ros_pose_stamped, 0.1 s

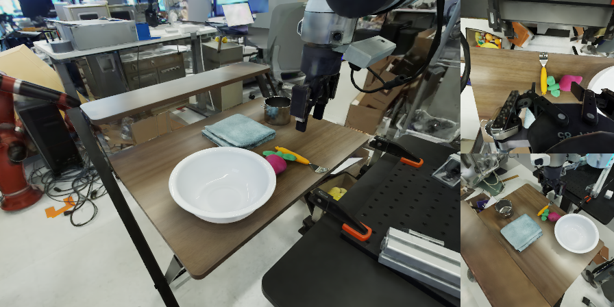R 464 12 121, -1 1 -100, -12 99 1, 74. Camera 211 448 377, 64 -51 -58, -64 -77 -3
pose: {position: {x: 0.4640, y: 0.0121, z: 0.1208}, orientation: {x: 0.058, y: -0.998, z: -0.005, w: 0.003}}
gripper: {position: 0.0742}

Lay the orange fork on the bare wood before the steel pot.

pose: {position: {x: 0.4698, y: 0.0059, z: 0.1109}, orientation: {x: 0.065, y: -0.998, z: -0.001, w: -0.001}}
gripper: {position: 0.0749}
